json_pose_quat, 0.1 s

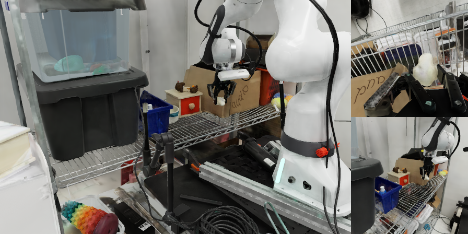R 624 -236 109, 11 -5 -99, 21 98 -3, 50. Camera -428 650 569, 80 -48 -37, -52 -85 -1
{"arm": {"position": [0.624, -0.236, 0.109], "rotation": [0.056, 0.105, 0.993, -0.019], "gripper": 0.050}}

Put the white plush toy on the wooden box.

{"arm": {"position": [0.637, -0.215, 0.129], "rotation": [0.052, 0.106, 0.993, -0.027], "gripper": 0.010}}
